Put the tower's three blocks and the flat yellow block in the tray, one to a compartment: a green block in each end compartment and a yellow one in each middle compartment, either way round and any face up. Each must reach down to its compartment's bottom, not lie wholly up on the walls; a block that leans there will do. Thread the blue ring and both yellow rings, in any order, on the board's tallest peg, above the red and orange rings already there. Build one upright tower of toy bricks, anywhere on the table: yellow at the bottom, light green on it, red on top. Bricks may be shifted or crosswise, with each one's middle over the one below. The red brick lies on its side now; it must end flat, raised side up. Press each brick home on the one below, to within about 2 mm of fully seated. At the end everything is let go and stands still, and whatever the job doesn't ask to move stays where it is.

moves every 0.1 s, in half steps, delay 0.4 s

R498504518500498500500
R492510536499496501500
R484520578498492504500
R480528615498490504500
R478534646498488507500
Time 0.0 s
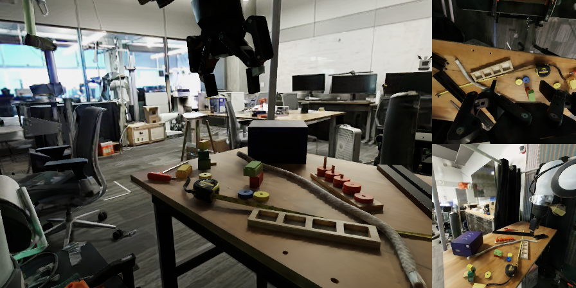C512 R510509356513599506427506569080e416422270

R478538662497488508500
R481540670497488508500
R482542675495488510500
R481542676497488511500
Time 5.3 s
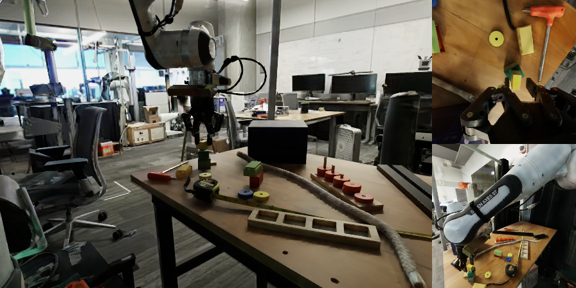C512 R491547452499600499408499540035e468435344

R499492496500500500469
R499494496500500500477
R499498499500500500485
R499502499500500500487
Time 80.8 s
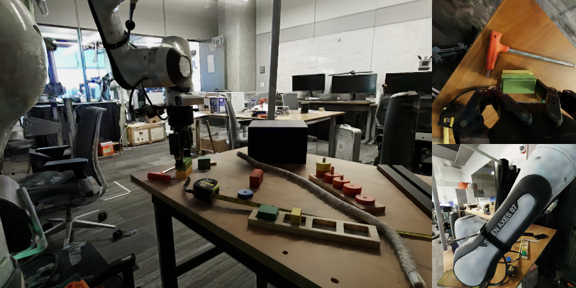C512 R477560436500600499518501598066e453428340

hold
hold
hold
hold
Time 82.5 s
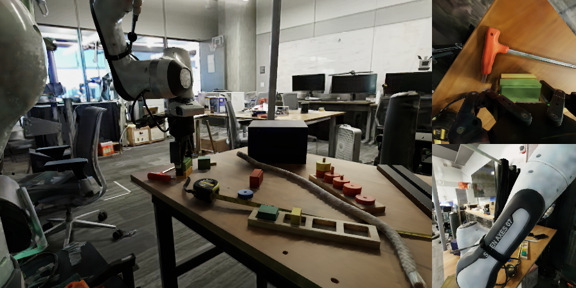C512 R477566436500600500518500598077e453431344

R499498499500500500516
R499458499500500500516
R499420499500500500508
R499418499500474500500
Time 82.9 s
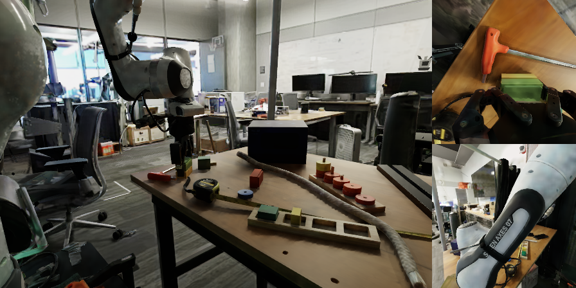C512 R477566436500600500518500598064e453431344

R496430493497450500500
R496458487496426501500
R498480486494412500500
R501494486494404500500
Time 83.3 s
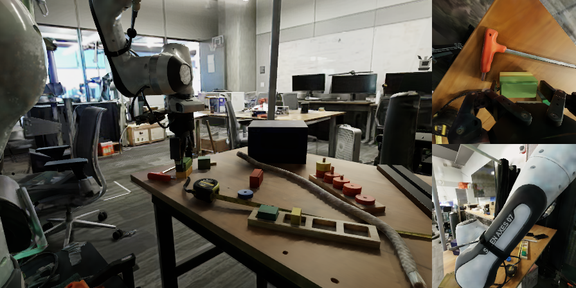C512 R477562438500600501517499599080e453430342

R502496485496402498500
R501496486496400498500
R501494486496400498500
R501494486495400497500
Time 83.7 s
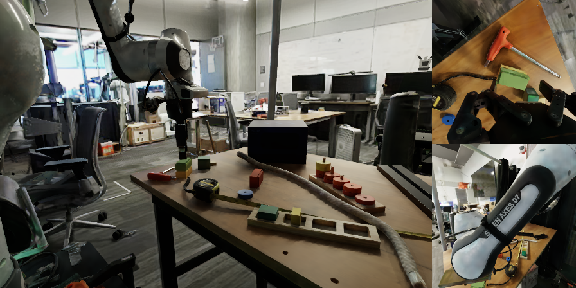C512 R477555438500600502483498599080e453427338

R502494485496400496500
R504494486496398496500
R504496486497398497500
R504512486496416498486
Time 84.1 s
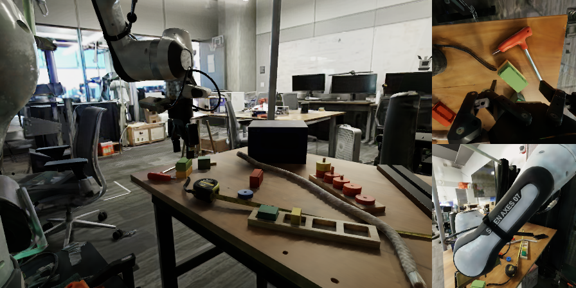C512 R477555438499600502439498579080e455427338

R504528486496432498486
R502556487495456497489
R501580489496474498500
R500568494497486497500
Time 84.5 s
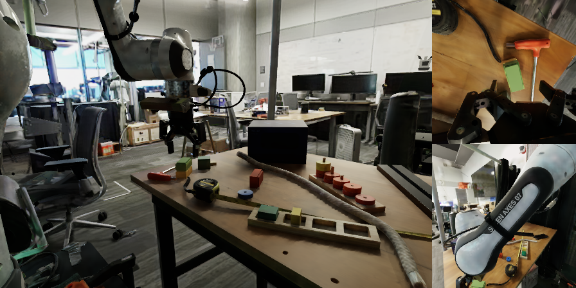C512 R477554438499600502409498541079e457427337

R501548499499490499500
R503524500500492497460
R503508503501494499460
R504504504501494499460
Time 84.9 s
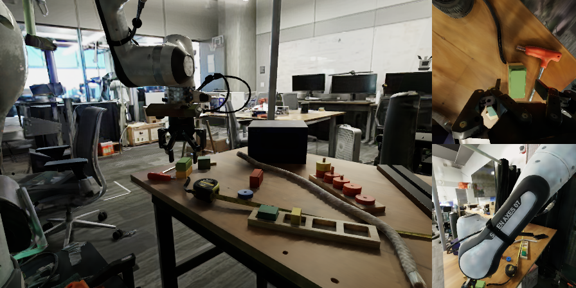C512 R477560436499600500402499522066e458428339

R504504502500494497466
R504504502500496497474
R501504501500498500483
R500504500500500500488
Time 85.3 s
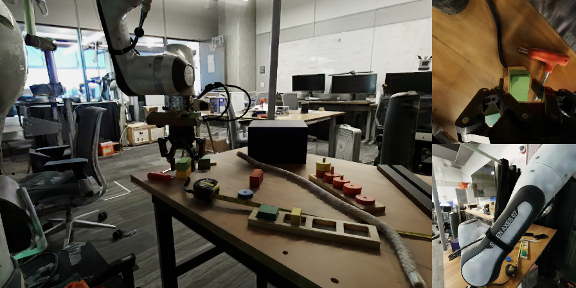C512 R477564436499600500402499520050e459430341

R500504500500500500488
R500504500500500500488
R500504500
R500504500
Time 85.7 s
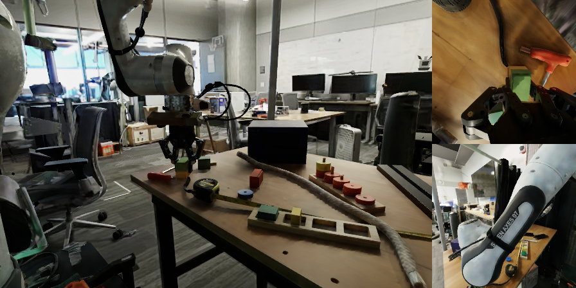C512 R477564436500600500402500518032e460430341

R500504500
R500504500
R500504500
R500504500
R500504500
R500504500
R500504500500500500524
R500504500500500500524
R500504500500500500523
R500498500500500500515
R501462501500500500507
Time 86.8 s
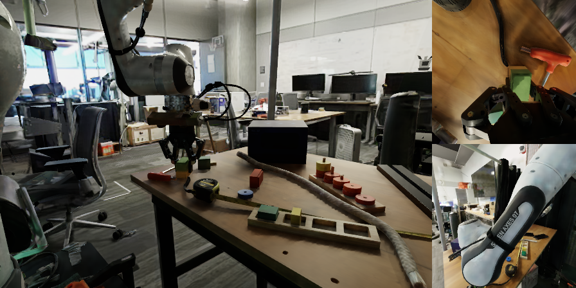C512 R477564436500600500402500518032e460430341

R501430501
R500404500
R499388493
R495408488
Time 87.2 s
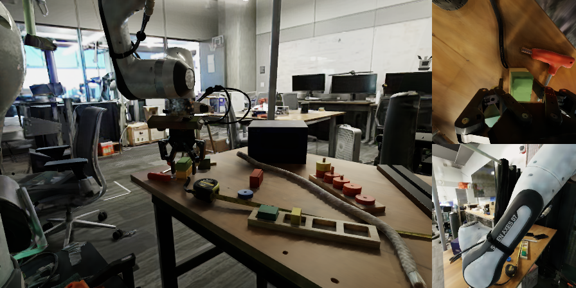C512 R477566436500600500402500518056e460431342

R492436485
R489472485497500503460
R489496485496500504460
R488500484496500504460
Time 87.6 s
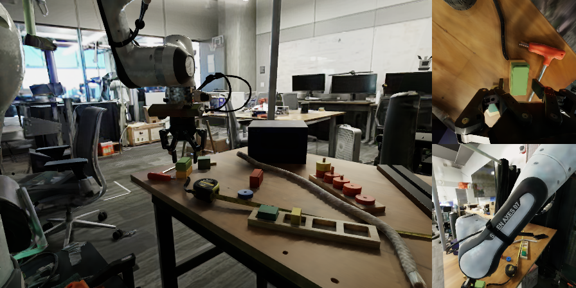C512 R478557438501600501402501518056e459428339

R489500485496500504460
R491504487497500503469
R491510490497500503477
R492516491498500504485
